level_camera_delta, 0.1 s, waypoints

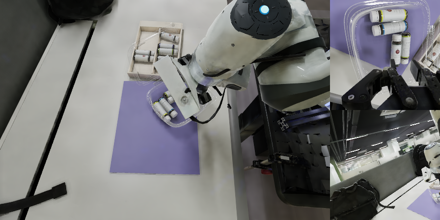R 61 470 313, -17 94 29, -47 -34 81, 33. Camera 566, 0 89 45, 100 0 0

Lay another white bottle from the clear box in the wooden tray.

R498534512500499499500
